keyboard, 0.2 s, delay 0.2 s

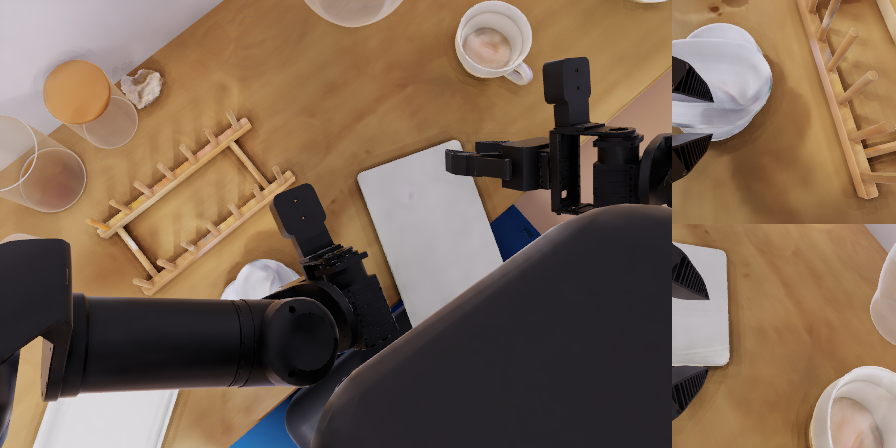R 179 836 224, -55 78 29, 83 47 30, 54. L -54 834 31, -30 95 5, 87 26 41, 26. Camera 887, 0 99 15, 100 0 0

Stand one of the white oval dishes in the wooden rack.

R> d24 r3 s16 k3 q1 j8 x8 L> s1 x26
